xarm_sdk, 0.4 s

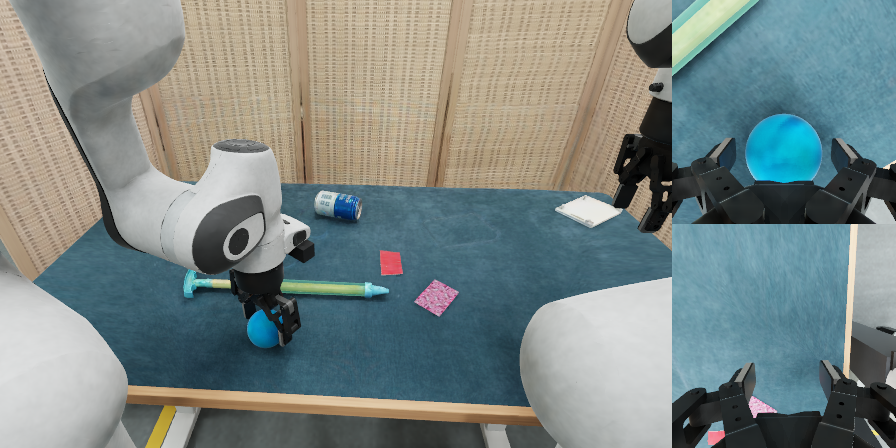R 317 -416 264, 0 0 -100, -100 2 0, 56. L 288 129 37, 0 0 -100, -62 -78 0, 85. Camera -156 -5 542, 84 3 -55, 3 -100 0
right.set_servo_cartesian([317.2, -415.7, 264.0, 179.9, 0.0, -91.3])
right.set_gripper_position(560)
left.set_servo_cartesian([288.2, 129.1, 36.5, -179.9, 0.2, -38.6])
left.set_gripper_position(849)

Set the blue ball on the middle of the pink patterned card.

right.set_servo_cartesian([317.3, -415.8, 263.9, 179.9, 0.0, -91.3])
right.set_gripper_position(562)
left.set_servo_cartesian([287.1, 129.7, 39.2, -179.9, 0.1, -38.6])
left.set_gripper_position(850)
